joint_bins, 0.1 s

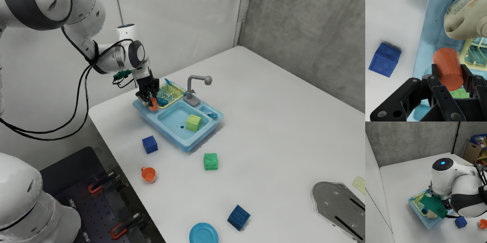R joints 35 34 -3 -114 -18 143 119, 520 290 161, 8 -21 -98, 94 33 0, 35. Camera 191 -363 828, 41 53 -75, 79 -61 0

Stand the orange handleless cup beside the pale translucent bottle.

128 130 128 129 128 128 129 1
